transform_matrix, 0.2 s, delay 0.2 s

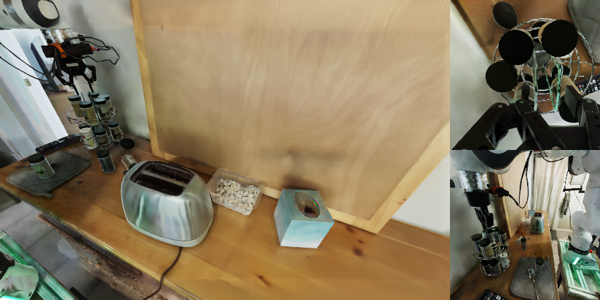R 520 297 267, 5 -3 -100, -91 42 -6, 48. Camera 107 -561 542, 74 34 -58, 46 -89 7
matrix: -0.418 -0.907 0.046 0.520 -0.908 0.417 -0.033 0.297 0.011 -0.056 -0.998 0.267; gripper: 0.048

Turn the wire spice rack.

matrix: -0.404 -0.913 0.048 0.524 -0.914 0.402 -0.047 0.296 0.024 -0.063 -0.998 0.259; gripper: 0.049
